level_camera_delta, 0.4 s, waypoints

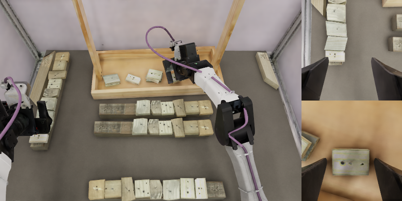R 116 848 632, -24 74 63, 94 0 35, 85. L -377 679 327, -1 65 76, 100 0 1, 80. Camera 875, -1 86 51, 100 1 0

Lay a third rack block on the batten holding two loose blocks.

R500499499500501500496 L500500500500500500499
